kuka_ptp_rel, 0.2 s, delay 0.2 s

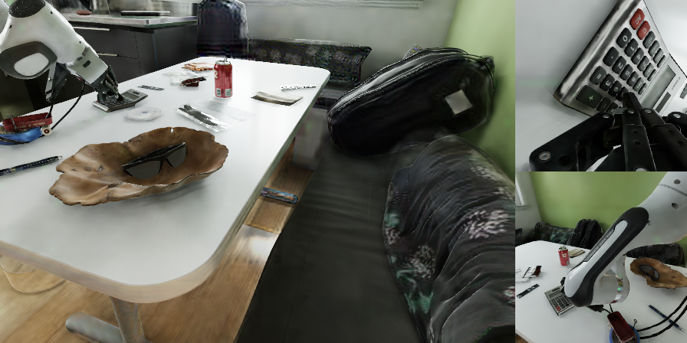R joints 36 61 4 -86 49 193 30, 690 420 30, 58 29 -76, 52 58 62, 0. Camera 274 -522 328, 66 56 -51, 66 -75 4

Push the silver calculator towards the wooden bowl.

PTP_REL {A1 6.30, A2 -0.29, A3 -5.76, A4 -1.74, A5 3.85, A6 -1.85, A7 5.11}
